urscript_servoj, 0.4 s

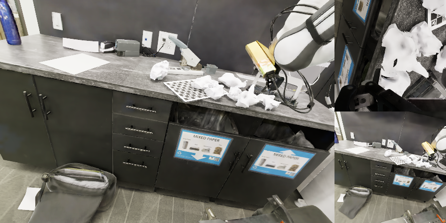R joints -23 2 5 -136 -28 167 94, 589 -183 141, 44 -24 -86, 90 9 43, 88. Camera 28 361 347, 81 -25 -53, -19 -97 17
servoj([-0.4091, 0.0292, 0.0849, -2.3727, -0.4831, 2.9136, 1.6456])
rq_move(0)

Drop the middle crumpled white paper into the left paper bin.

servoj([-0.4044, 0.0171, 0.0713, -2.4016, -0.4902, 2.9491, 1.6518])
